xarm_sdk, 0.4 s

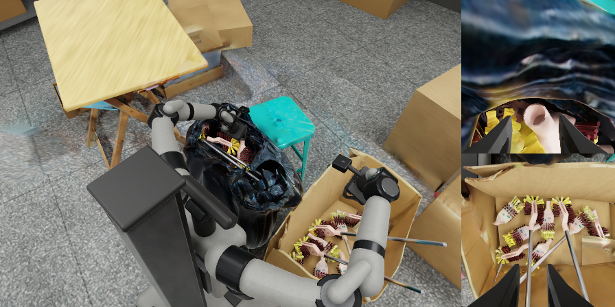R 394 -196 801, 1 33 -94, 99 9 4, 20. L 475 342 539, 45 -12 -89, 13 -97 20, 34. Camera -227 -322 1695, 42 43 -80, 72 -69 0
right.set_servo_cartesian([394.0, -195.8, 800.8, 177.6, -19.3, 96.1])
right.set_gripper_position(190)
left.set_servo_cartesian([475.1, 341.6, 539.3, 167.4, -24.6, 12.9])
left.set_gripper_position(319)

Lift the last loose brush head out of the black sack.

right.set_servo_cartesian([393.3, -196.7, 798.0, 178.0, -19.4, 95.9])
right.set_gripper_position(188)
left.set_servo_cartesian([482.1, 338.4, 526.7, 167.3, -24.9, 12.4])
left.set_gripper_position(331)
